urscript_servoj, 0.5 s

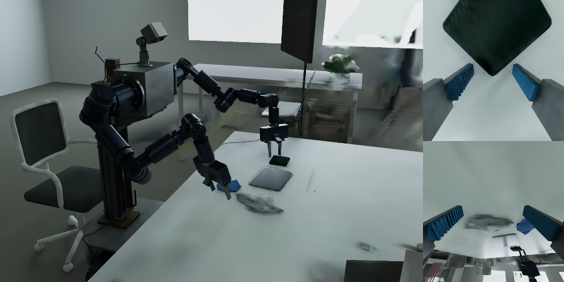R joints 146 -75 54 82 52 -100 -19, 496 -318 109, 20 31 -93, -86 51 -1, 92. L joints -140 -82 133 -54 -39 83 18, 583 366 28, 10 -10 -99, -70 -71 0, 58. Camera 953 -1675 852, -32 88 -34, 94 34 0
servoj([2.5530, -1.3062, 0.9419, 1.4240, 0.9054, -1.7403, -0.3376]) # right
rq_move(0) # right
servoj([-2.4465, -1.4239, 2.3198, -0.9351, -0.6827, 1.4558, 0.3130]) # left
rq_move(95) # left

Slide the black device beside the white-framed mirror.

servoj([2.5519, -1.3088, 0.9454, 1.4236, 0.9020, -1.7430, -0.3395]) # right
servoj([-2.4367, -1.2873, 2.2726, -1.2387, -0.7473, 1.6684, 0.2350]) # left
rq_move(98) # left
